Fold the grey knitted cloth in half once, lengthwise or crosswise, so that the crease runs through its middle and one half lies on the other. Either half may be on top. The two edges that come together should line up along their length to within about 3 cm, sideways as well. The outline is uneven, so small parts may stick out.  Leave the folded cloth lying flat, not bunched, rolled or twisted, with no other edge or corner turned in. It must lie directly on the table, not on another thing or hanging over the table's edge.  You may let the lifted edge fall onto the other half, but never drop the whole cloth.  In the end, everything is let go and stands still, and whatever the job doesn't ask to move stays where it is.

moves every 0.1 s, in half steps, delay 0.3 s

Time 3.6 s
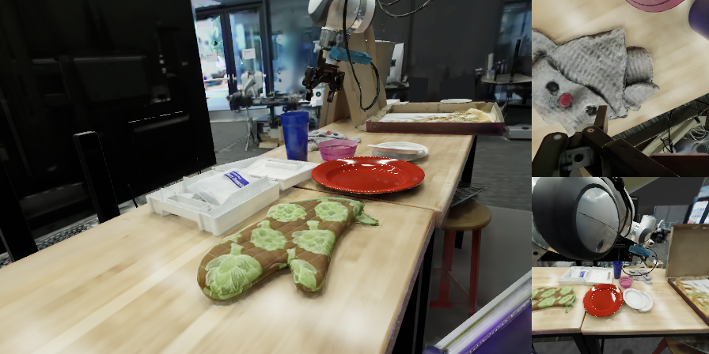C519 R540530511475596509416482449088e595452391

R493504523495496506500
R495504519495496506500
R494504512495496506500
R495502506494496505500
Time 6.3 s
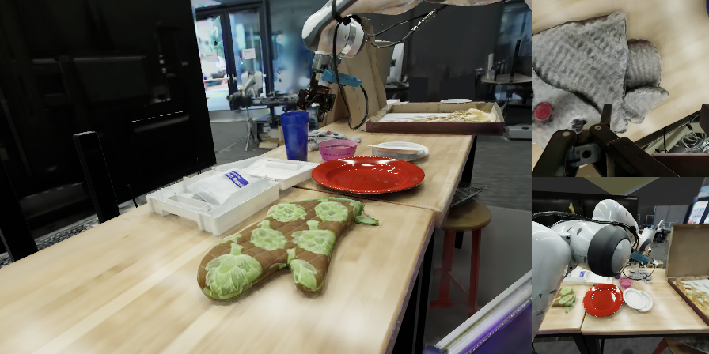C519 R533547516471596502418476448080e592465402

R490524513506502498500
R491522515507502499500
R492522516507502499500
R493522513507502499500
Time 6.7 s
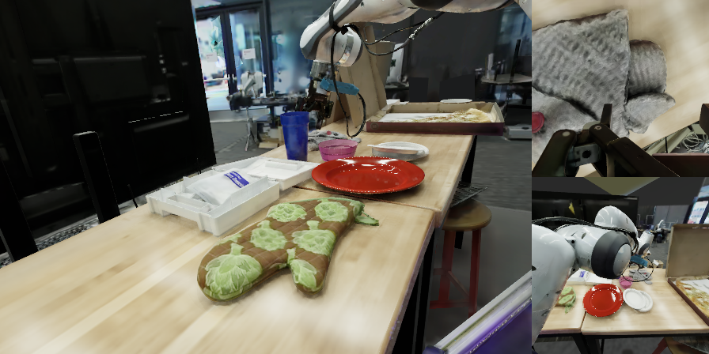C519 R532552516471596502418476448080e591468403

R493524513506502498500
R493520513
R494514512506502498500
R494508512507502499500
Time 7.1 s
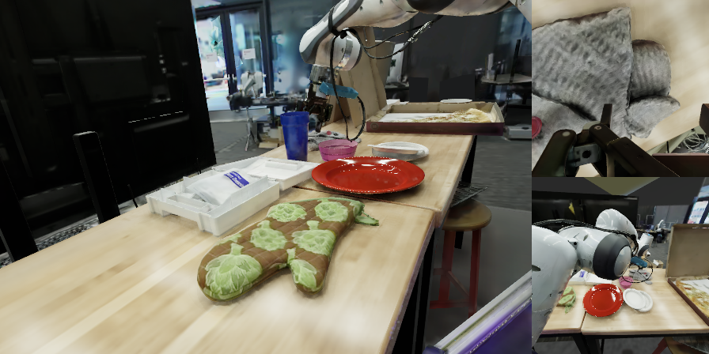C519 R531555517471596503418477448080e590469404

R494504512507502499500
R496502511507502499500
R496504511
R498504507
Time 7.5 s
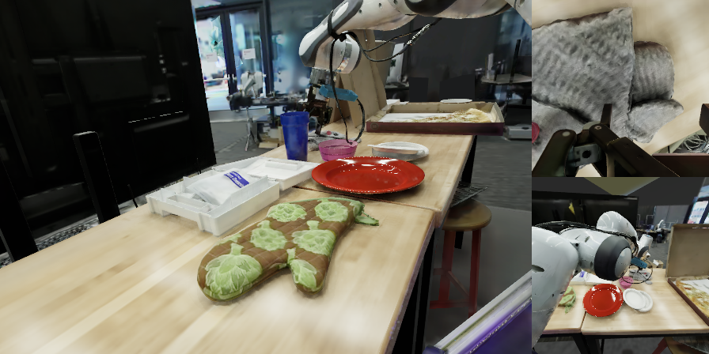C519 R531557517471596502418476448080e590470405

R500506503
R502504499
R503502498
R505502496
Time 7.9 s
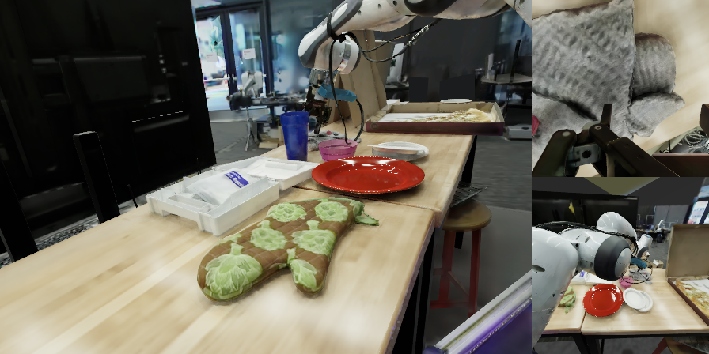C519 R530557519471595505418477448080e590470405

R506500498
R506500498
R506498498
R506498498
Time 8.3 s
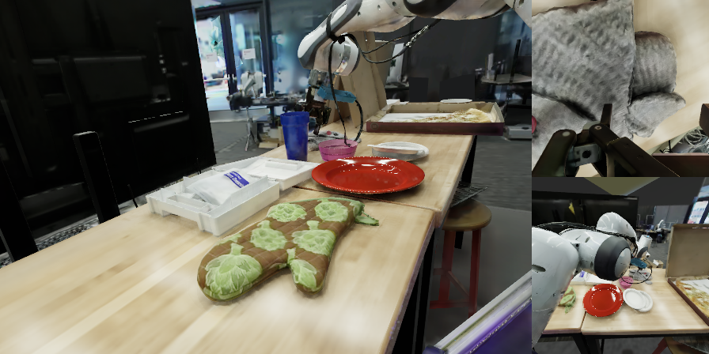C519 R530558519470595506418478448080e590470405

R506498498
R503496498
R503496498
R503496498
R502496496
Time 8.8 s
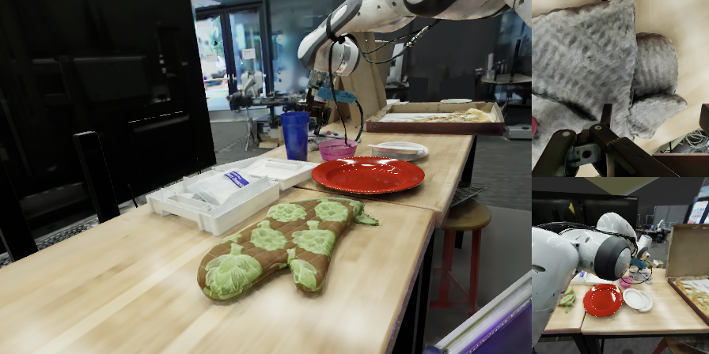C519 R530558519471596506418478448080e590470405

R500498497
hold
hold
R499506498
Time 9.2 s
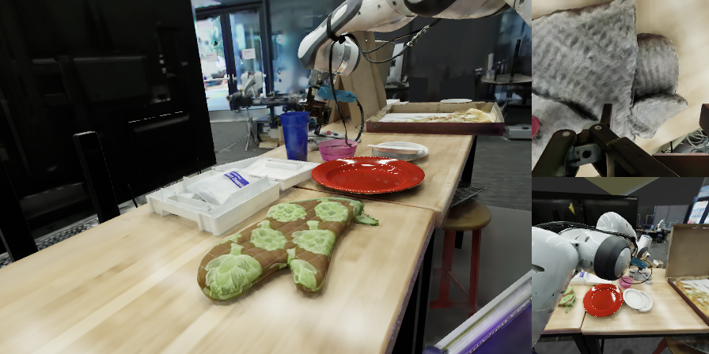C519 R530558519471596506417478448080e590470405

R500512500
R500514500
R498516501
R498518504
R498516504
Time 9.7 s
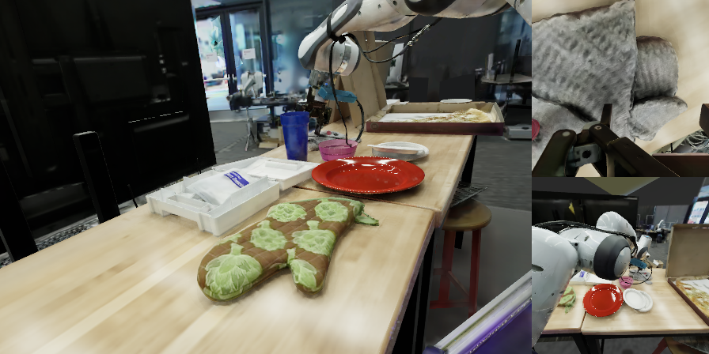C519 R530558518471596505417478448080e590470404

R496520505
R496522505
R495520506
R495524506
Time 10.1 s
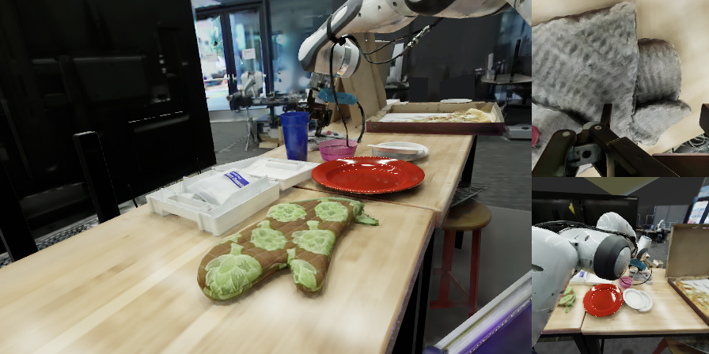C519 R531560518472596505417478449080e590470404

R495526509
R495526509
R495530509
R495536509
